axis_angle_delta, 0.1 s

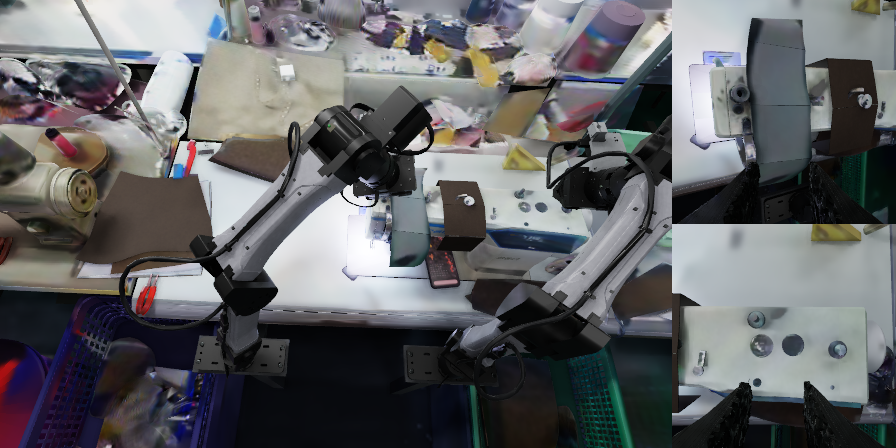R 266 -384 331, 47 0 -88, 0 -100 0, 33. L 259 -68 337, 33 -40 -85, -6 -91 40, 32. Camera -118 38 888, 47 0 -88, 4 -100 2

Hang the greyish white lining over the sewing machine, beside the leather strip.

right position: -0.4 0.3 -0.2; rotation: 0.33 0.91 0.26 1.6; gripper: 3.3
left position: 0.1 -0.2 -0.4; rotation: 0.63 0.70 -0.34 0.7; gripper: 3.3
